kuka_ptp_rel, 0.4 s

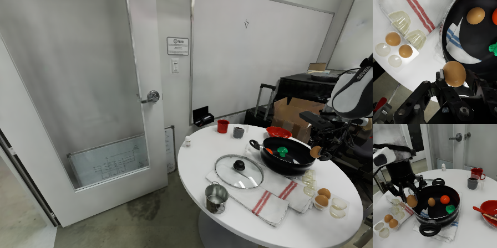R joints 0 28 -9 -145 22 173 98, 427 -104 174, 1 -2 -100, 81 -59 2, 39. Camera 334 707 582, 72 -53 -45, -59 -81 1

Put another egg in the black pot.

PTP_REL {A1 -3.00, A2 4.57, A3 -1.03, A4 9.65, A5 -1.96, A6 -5.31, A7 -3.98}
GRIP(0.4)
